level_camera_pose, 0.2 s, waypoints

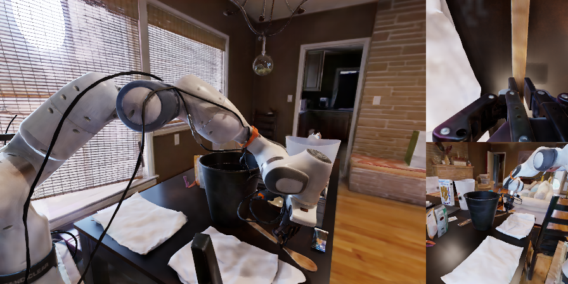R 237 483 611, -14 96 23, 85 0 53, 14. Camera 541, 0 22 98, 100 -1 0
R559621403486596523585500553014

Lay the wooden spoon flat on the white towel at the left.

R543606398482596520574500567000
